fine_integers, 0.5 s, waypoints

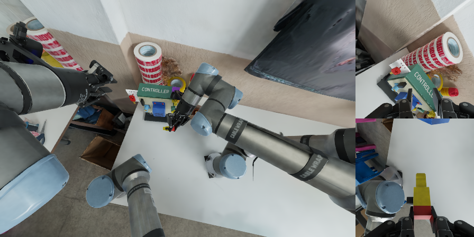R 221 -29 243, -47 49 -74, 7 -81 -58, 27. L 334 171 463, 63 -25 -74, 42 -69 59, 36. Camera 69 6 762, 37 -13 -92, -15 -99 7
22114,-2896,24336,-24741,-2889,5844,2677,33444,17125,46313,24005,8600,7489,3580

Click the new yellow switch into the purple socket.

22120,-2890,24341,-24743,-2888,5837,25,33438,17687,48549,24057,8343,8470,3630
